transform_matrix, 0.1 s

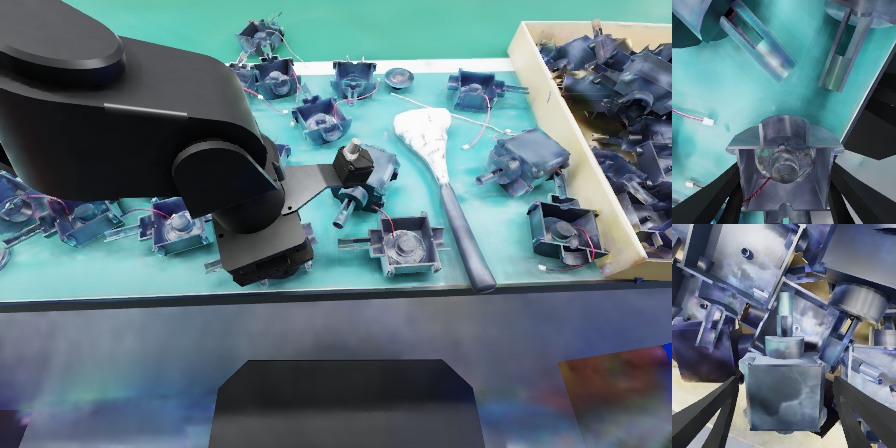R 376 -439 60, 23 11 -97, 42 -91 0, 75. L 361 88 25, 4 -8 -100, -93 -36 -1, 58. Base. Camera 219 27 316, 51 -1 -86, 0 -100 0
right matrix: 0.875 0.423 0.235 0.376 0.409 -0.906 0.109 -0.439 0.259 0.001 -0.966 0.060; gripper: 0.075
left matrix: 0.355 -0.934 0.041 0.361 -0.930 -0.357 -0.083 0.088 0.092 -0.009 -0.996 0.025; gripper: 0.058
base: 0.000 0.000 0.000

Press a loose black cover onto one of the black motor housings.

right matrix: 0.880 0.421 0.218 0.374 0.407 -0.907 0.109 -0.439 0.244 -0.007 -0.970 0.054; gripper: 0.076
left matrix: 0.356 -0.934 0.041 0.361 -0.930 -0.358 -0.083 0.088 0.092 -0.008 -0.996 0.025; gripper: 0.017
